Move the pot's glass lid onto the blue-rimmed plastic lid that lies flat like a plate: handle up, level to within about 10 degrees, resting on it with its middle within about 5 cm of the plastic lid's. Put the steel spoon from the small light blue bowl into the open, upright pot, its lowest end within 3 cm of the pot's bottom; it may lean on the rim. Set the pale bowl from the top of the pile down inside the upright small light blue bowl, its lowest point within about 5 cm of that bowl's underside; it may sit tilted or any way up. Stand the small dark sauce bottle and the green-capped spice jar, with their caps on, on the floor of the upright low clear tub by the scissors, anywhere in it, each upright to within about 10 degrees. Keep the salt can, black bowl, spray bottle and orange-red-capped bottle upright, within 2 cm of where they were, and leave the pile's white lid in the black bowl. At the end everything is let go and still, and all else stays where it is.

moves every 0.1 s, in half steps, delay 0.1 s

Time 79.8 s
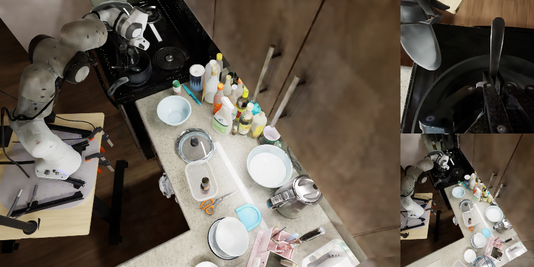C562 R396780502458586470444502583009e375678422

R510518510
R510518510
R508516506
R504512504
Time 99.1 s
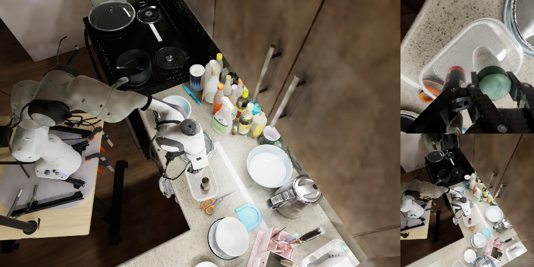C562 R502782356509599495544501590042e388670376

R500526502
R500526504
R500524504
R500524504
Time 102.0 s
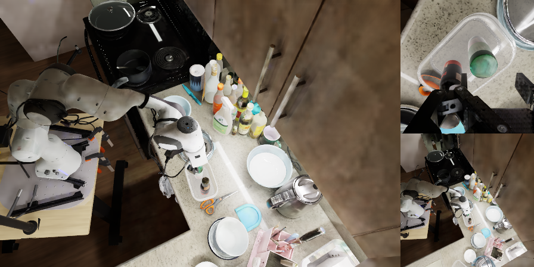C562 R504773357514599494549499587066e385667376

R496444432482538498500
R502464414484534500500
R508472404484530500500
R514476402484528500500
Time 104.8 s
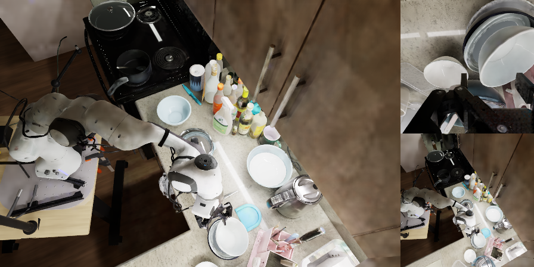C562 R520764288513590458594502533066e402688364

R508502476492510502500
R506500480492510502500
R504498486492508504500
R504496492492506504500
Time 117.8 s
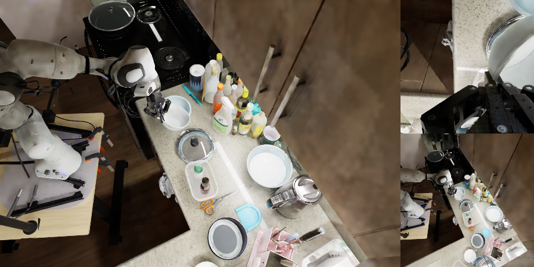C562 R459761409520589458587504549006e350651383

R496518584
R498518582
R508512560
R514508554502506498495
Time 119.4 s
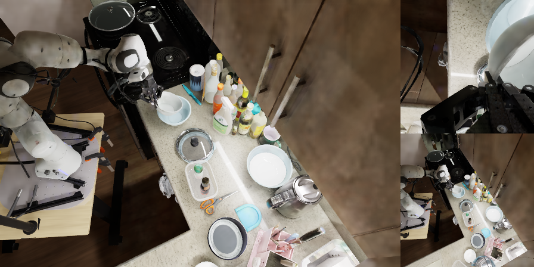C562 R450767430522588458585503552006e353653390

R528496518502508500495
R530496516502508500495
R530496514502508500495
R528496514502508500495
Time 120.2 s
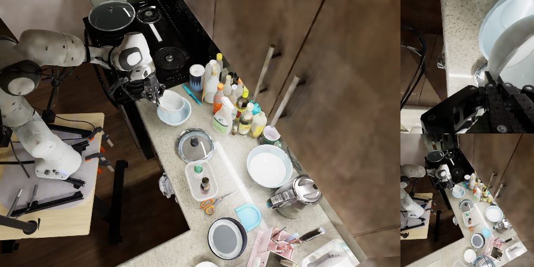C562 R453767433521588458587503549006e355654393

R504496498
R500498496
R496498498
R496498498
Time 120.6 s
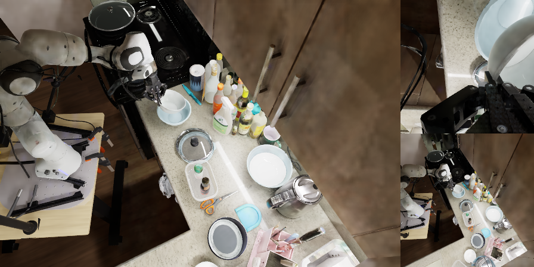C562 R454766433521588458587502549006e356654393

R496498498
R496498498
R496498498
R496498498
R496498498
R496498498
R496498498
R496500498
R496500498
R496500498
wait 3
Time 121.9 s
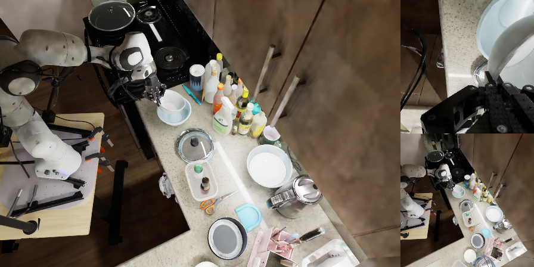C562 R453766433521589458587502549006e355654392

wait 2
R506524502
R510544500
R514568502
R518582500
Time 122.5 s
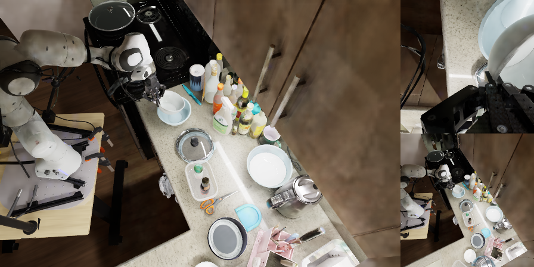C562 R453768432520589459587503549006e356654393

R522570500
R524564500
R524556500
R522544502
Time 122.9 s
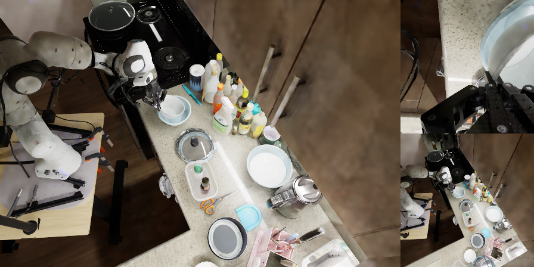C562 R453778432519589459587504549006e359656396

R520542500
R518540500
R518536500
R518534500
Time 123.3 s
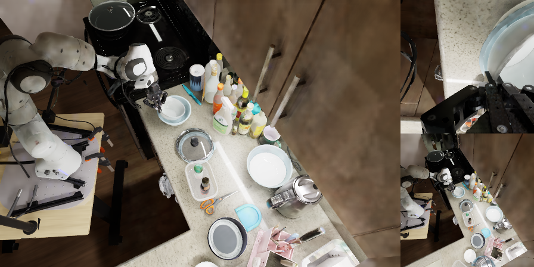C562 R453782432519589459587504549006e361657397

R518532500
R518532500
R518532500
R518532498
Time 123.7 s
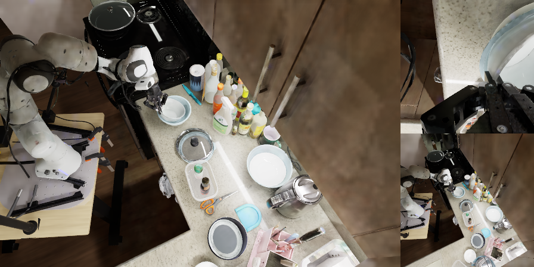C562 R453785433519589459587504549006e363658398

R518526498
R518522498
R518516500
R518514500
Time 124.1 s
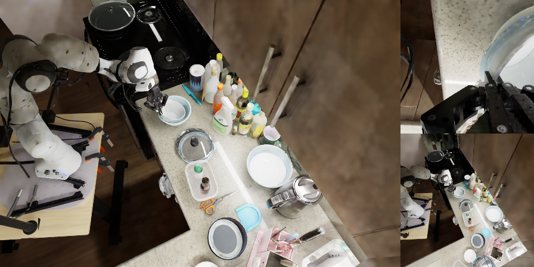C562 R453787432519589459587504549006e364659399

R518512500
R518512500
R516512500
R512508500
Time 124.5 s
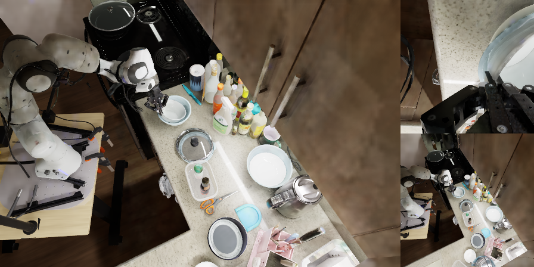C562 R454788432521589459587503549006e364659399

R508504502
R506500504
R506496504
R504496504
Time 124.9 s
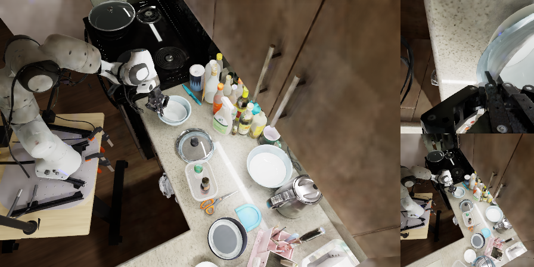C562 R455789432521589459587502549006e365659400

hold
hold
hold
hold
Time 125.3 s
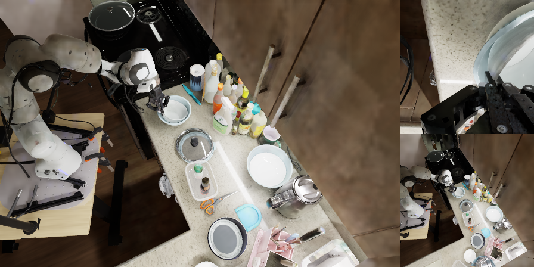C562 R456789433521589459587502549006e365660400

R498500498498500502521
R498498498498500502521
R498498500498500502520
R496498498498500502510
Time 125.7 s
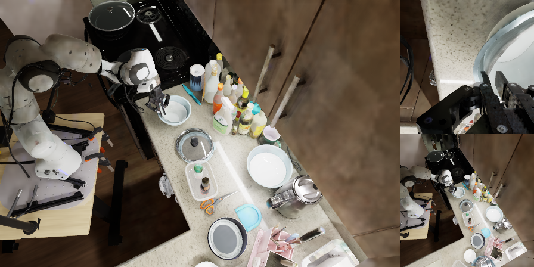C562 R456789433521589459587502549021e365660400

R496476498
R496454498
R492420498
R484392498
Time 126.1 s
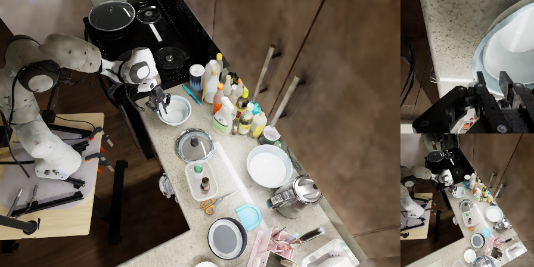C562 R457785432522588457587502549027e364659399

R464372494
R446362488
R434372482504500504500
R426384480504498504500
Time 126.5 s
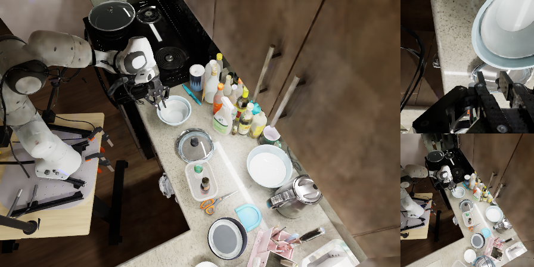C562 R456766431522587456587502548027e357655393

R436428482504498506500
R446464486504498506500
R460492490504498506500
R466506494504500506500
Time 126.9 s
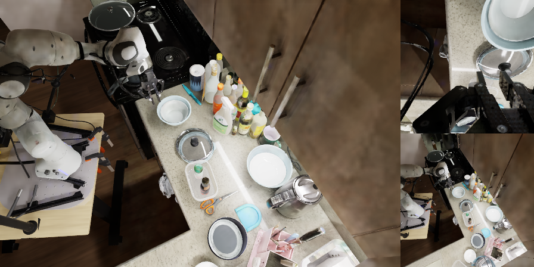C562 R451756429523587457587501549027e350652388

R470510496504500506500
R474506498504500506500
R478502500
R484498500
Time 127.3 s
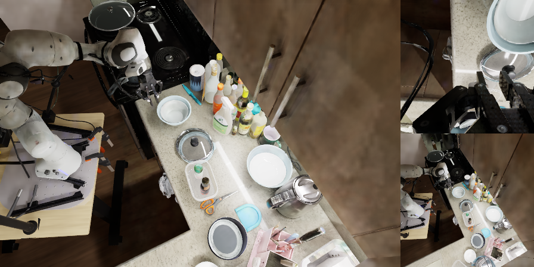C562 R449758429521588457587503549027e349651387

R490496500
R496498500
hold
R504502502
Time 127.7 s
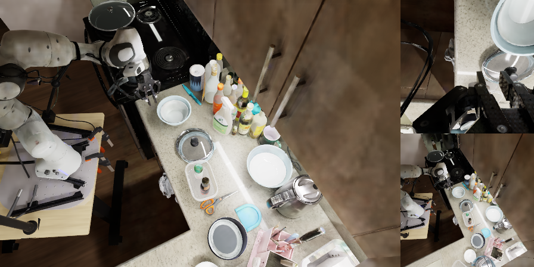C562 R447757429520588458587503549027e348651386

R504502502
R504502502
R504502502
R504502502
R504502502
R504502502
R504502502
R504502502
R504502502
R504502502
R504502502
R504502502
R504502504
R504500502
R504500502
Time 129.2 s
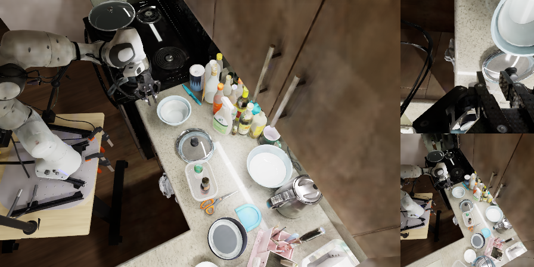C562 R447757429520588458587503549027e348651386

R504498502
R504498502
hold
hold
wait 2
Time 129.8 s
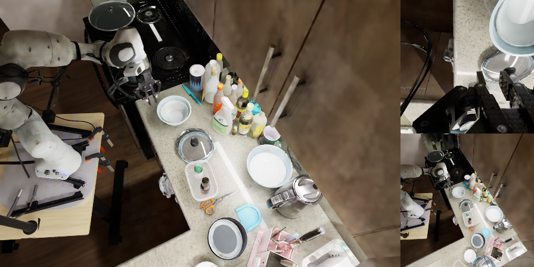C562 R448757429521589458587503549027e348651386

hold
hold
hold
hold
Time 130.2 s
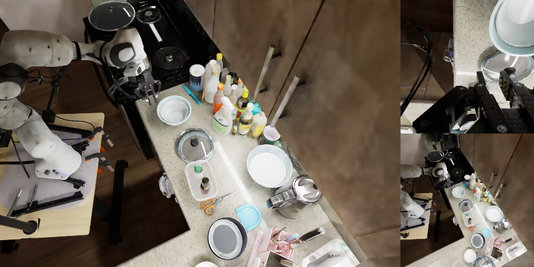C562 R448757429521589458587503549027e348651386

hold
hold
hold
hold
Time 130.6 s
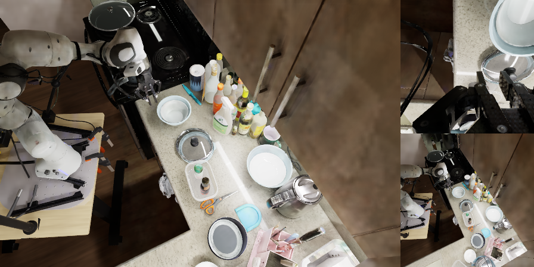C562 R448757429521589458587503549027e348651386

hold
hold
hold
hold
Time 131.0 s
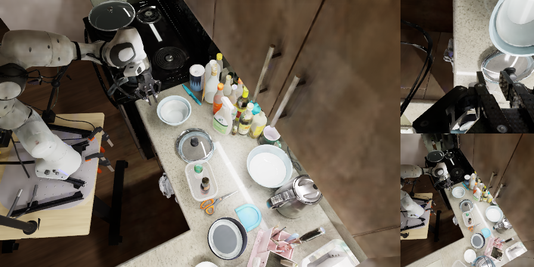C562 R448757429521589458587503549027e348651386

done
